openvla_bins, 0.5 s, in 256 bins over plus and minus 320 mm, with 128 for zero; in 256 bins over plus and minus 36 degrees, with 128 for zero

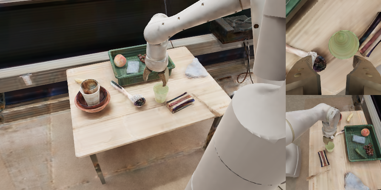R 59 -64 918, 0 69 73, 91 30 -28, 104. Camera 754, 0 -69 -72

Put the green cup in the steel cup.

136 132 133 128 128 128 161
